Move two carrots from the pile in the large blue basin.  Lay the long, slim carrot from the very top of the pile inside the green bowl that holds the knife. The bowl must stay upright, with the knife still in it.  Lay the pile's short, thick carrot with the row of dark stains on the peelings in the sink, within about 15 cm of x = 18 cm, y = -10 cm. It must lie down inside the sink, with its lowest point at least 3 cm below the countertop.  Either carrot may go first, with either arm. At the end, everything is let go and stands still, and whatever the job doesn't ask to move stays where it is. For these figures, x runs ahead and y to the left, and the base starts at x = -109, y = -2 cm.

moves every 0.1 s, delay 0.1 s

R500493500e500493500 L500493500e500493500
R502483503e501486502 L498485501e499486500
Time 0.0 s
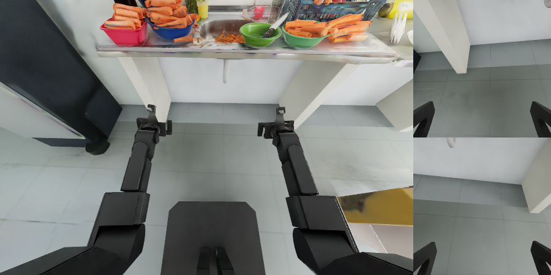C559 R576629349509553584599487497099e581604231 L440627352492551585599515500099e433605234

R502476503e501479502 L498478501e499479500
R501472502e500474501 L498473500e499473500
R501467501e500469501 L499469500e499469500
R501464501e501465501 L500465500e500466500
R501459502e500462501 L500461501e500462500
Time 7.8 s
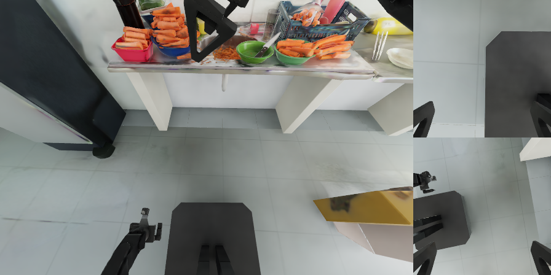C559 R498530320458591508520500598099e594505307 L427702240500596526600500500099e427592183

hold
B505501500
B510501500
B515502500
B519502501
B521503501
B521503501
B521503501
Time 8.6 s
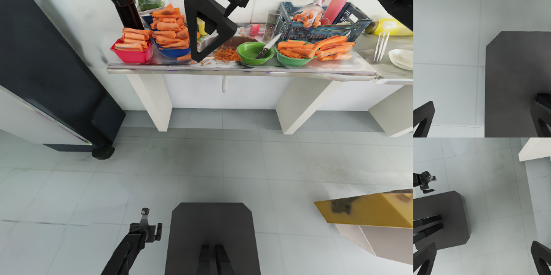C559 R498530320458591508520500598099e594505307 L427702240500596526600500500099e427592182

B521503501
B521503501
B521503501
B521504501
B521504501
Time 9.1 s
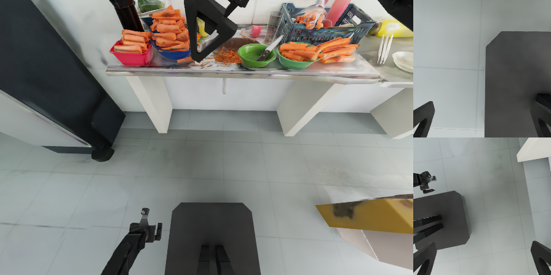C559 R498530320458591508520500598099e594505307 L427702240500596526600500500099e427592182

B521504501
B521503501
B521503501
B521503501
B520503501
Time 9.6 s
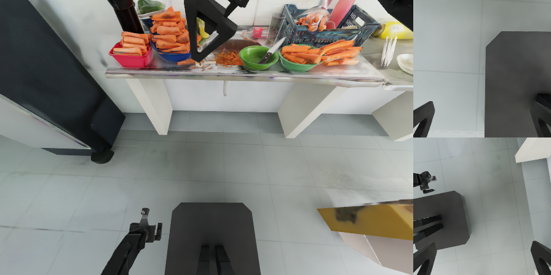C559 R498530320458591508520500598099e594505307 L427702240500596526600500500099e427592182

B520504501
B520504501
B521504502
B521503502
B521503501
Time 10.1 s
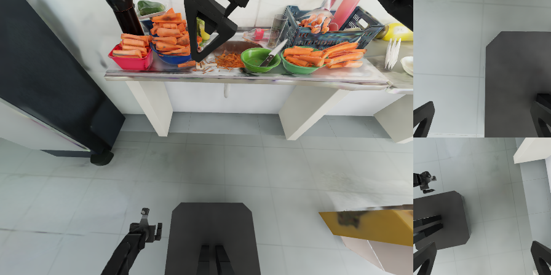C559 R498530320458591508520500598099e594505307 L427702240500596526600500500099e427592182

B521503501
B521503501
B521504501
B521504501
B521504501
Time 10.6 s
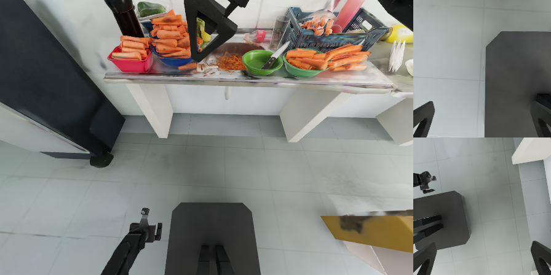C559 R498530320458591508520500598099e594505307 L427702240500596526600500500099e427592182

B521503501
B521503501
B521503501
B521503501
B521504502
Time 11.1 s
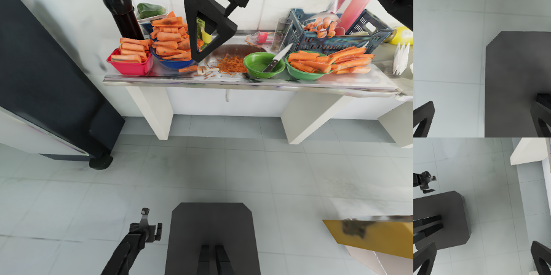C559 R498530320458591508520500598099e594505307 L427702240500596526600500500099e427592182

B521504502
B521504501
B521503501
B520503501
B520503501
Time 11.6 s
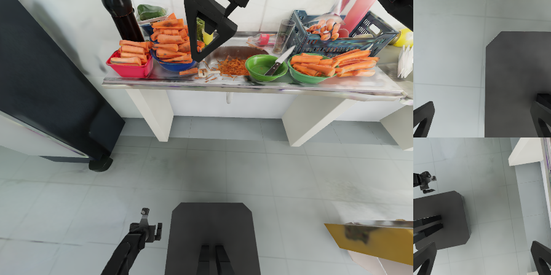C559 R498530320458591508520500598099e594505307 L427702240500596526600500500099e427592182

B520503501
B521503501
B521504501
B521504502
B521504502
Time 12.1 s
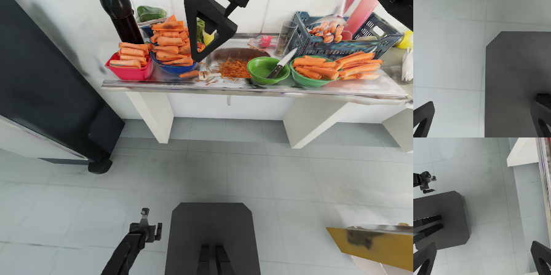C559 R498530320458591508520500598099e594505307 L427702240500596526600500500099e427592182

B521503501
B521503501
B521503501
B521503501
B521504501
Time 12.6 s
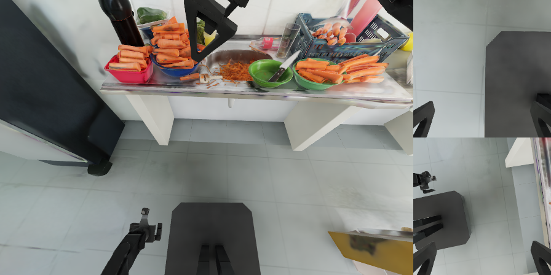C559 R498530320458591508520500598099e594505307 L427702240500596526600500500099e427592182

B521504501
B521504501
B521503501
B521503501
B521503502
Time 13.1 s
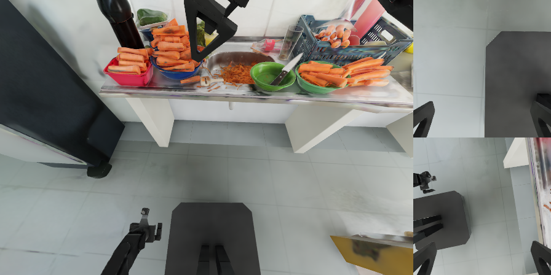C559 R498530320458591508520500598099e594505307 L427702240500596526600500500099e427592182

B521503502
B521503501
B520504501
B520504501
B520504501
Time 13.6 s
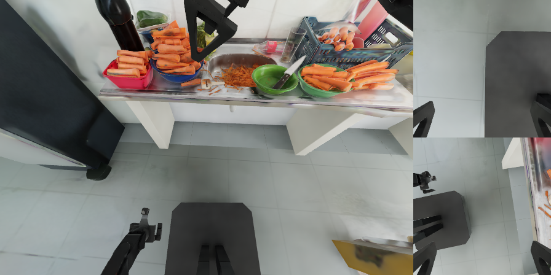C559 R498530320458591508520500598099e594505307 L427702240500596526600500500099e427592182

B521503501
B521503501
B521503501
B521503502
B521503501
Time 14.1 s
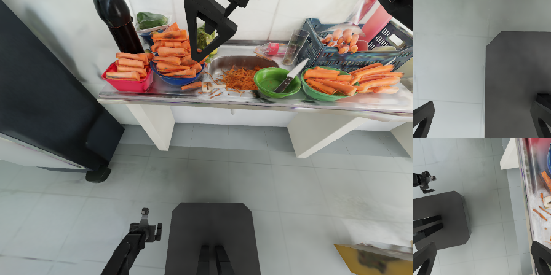C559 R498530320458591508520500598099e594505307 L427702240500596526600500500099e427592182

B521503501
B521504501
B521504502
B521504501
B521503501
